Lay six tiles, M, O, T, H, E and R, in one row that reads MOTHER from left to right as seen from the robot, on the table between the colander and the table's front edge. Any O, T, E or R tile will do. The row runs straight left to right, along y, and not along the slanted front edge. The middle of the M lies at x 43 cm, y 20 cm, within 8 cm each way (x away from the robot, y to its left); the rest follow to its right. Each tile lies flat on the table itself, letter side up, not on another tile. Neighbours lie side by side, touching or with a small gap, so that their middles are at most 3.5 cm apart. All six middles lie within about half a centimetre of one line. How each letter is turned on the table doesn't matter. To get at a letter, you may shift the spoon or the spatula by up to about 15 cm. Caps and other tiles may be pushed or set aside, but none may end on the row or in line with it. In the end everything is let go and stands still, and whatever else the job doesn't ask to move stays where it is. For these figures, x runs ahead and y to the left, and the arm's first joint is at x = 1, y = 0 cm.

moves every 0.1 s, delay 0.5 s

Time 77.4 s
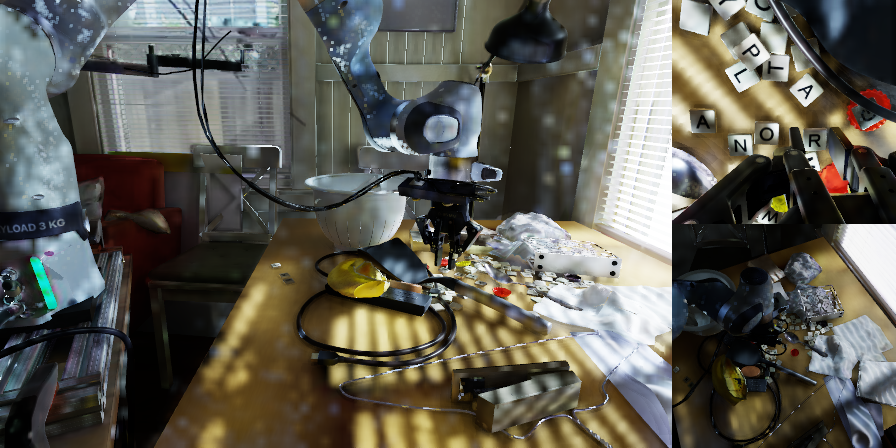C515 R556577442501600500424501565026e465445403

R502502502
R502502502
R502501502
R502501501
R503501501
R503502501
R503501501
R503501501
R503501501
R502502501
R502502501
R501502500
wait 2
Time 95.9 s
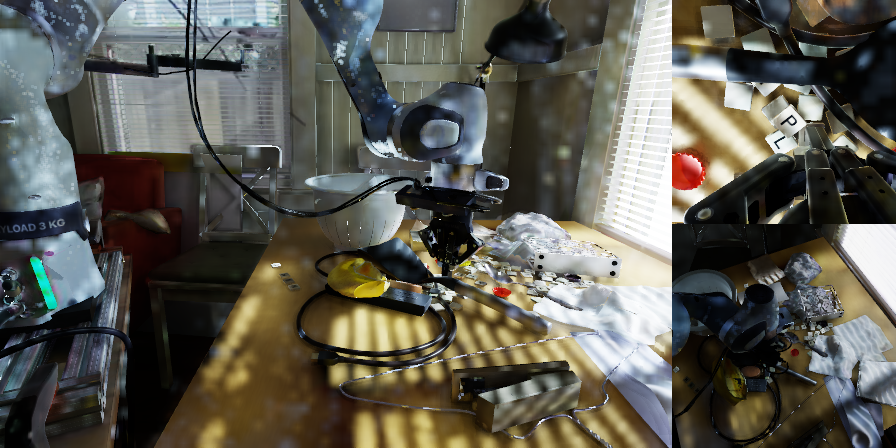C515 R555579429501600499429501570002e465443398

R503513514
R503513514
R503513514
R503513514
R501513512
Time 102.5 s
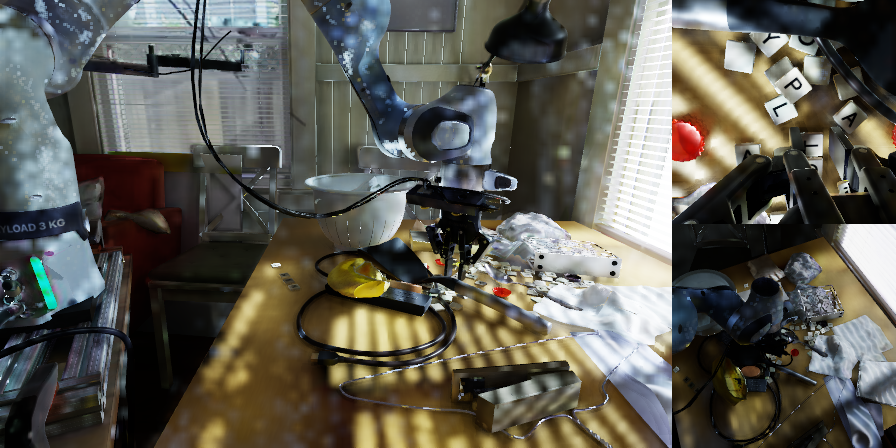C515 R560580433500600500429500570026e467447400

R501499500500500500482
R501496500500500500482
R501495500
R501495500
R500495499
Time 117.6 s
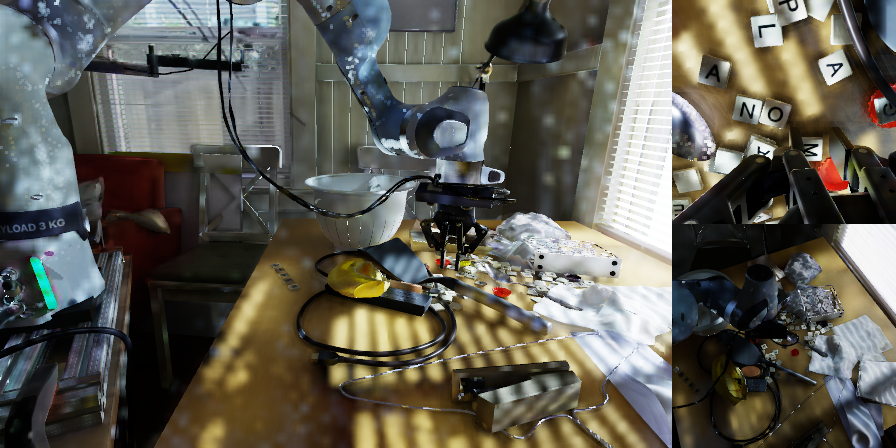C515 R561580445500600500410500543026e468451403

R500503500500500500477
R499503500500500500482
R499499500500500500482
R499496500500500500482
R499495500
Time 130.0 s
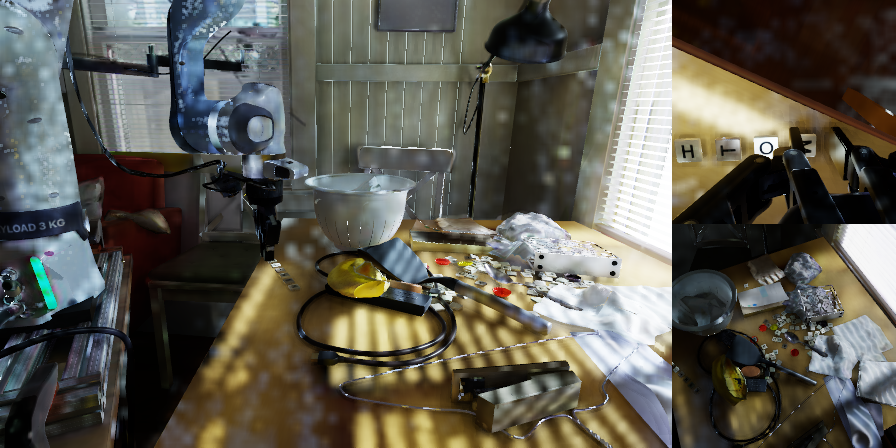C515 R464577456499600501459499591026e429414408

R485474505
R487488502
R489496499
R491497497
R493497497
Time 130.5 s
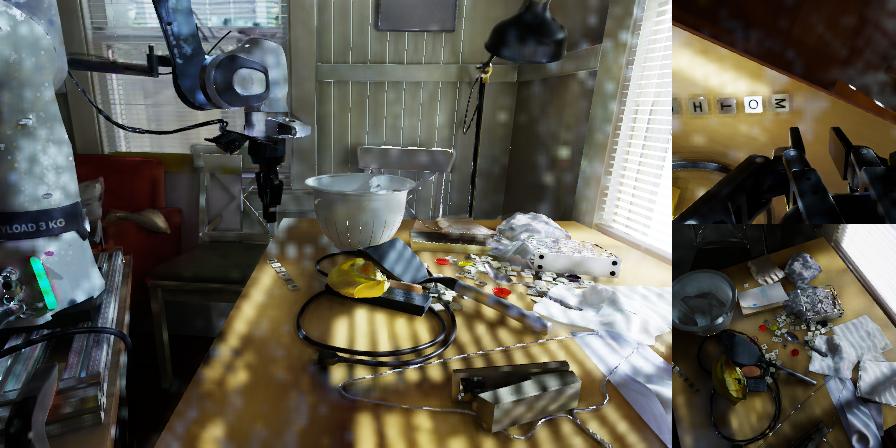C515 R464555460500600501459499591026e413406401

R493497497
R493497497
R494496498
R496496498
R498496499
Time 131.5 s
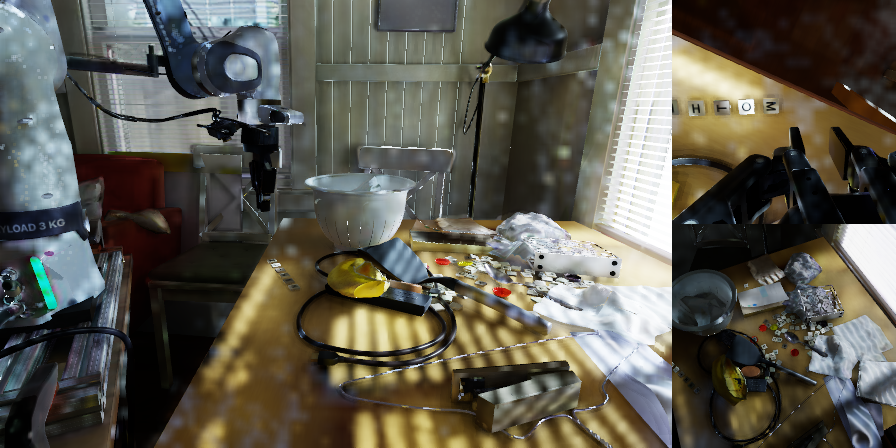C515 R461553461500600500459500591026e407405399

hold
hold
hold
hold
hold
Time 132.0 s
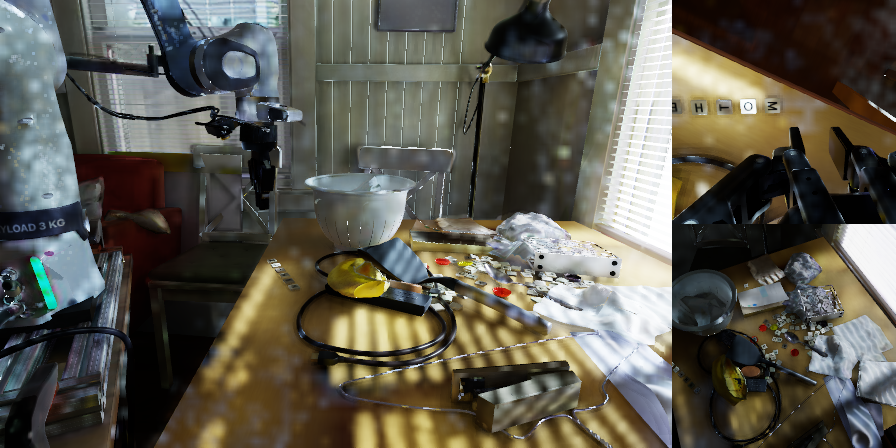C515 R461552461501600500458501591026e406404399

hold
hold
hold
hold
hold
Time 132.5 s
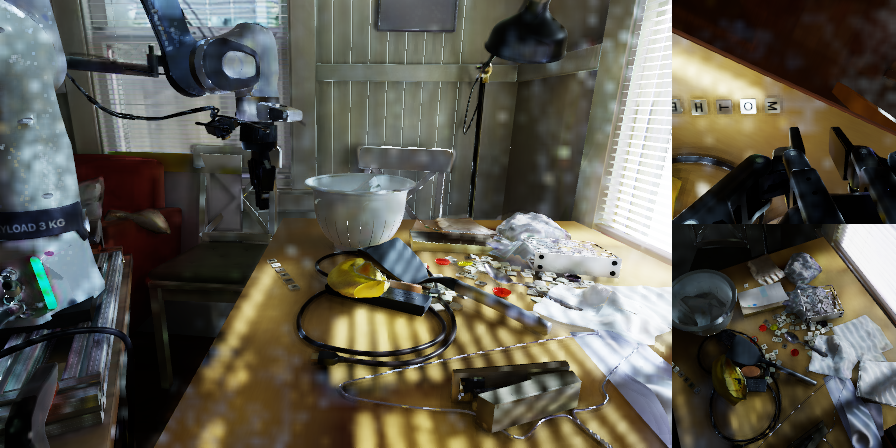C515 R461552461501600500458501591026e406404399

hold
hold
hold
hold
hold
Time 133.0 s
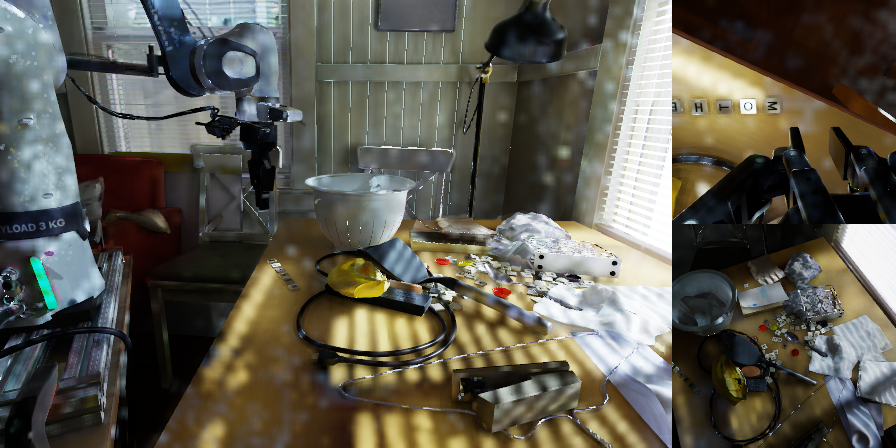C515 R461552461501600500458501591026e406404399

done
